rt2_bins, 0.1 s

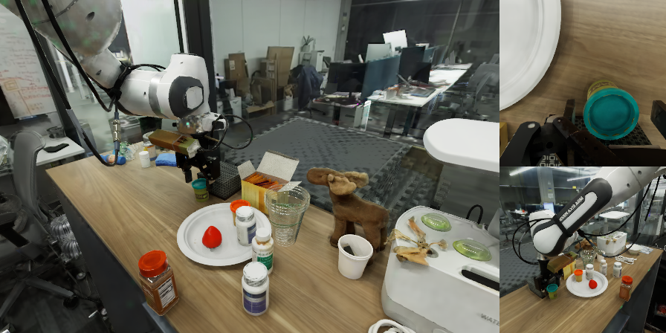R 667 196 48, -3 2 -100, -17 98 2, 71. Camera 304 -346 423, 65 61 -45, 68 -74 -2

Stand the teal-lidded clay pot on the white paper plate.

0 128 128 128 128 128 128 36
